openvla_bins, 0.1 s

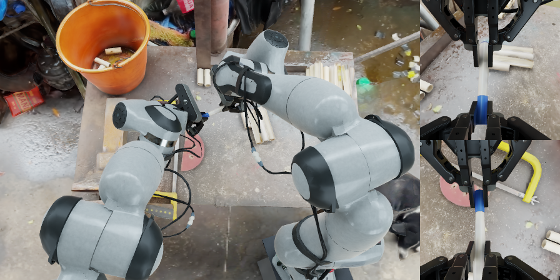R 48 -110 1342, -35 42 84, -38 -88 28, 18. L -24 -75 1345, 60 -3 80, 41 87 -27, 17. Camera 1372, 0 -32 -95

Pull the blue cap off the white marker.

130 127 129 127 128 128 1 126 129 128 128 128 127 1
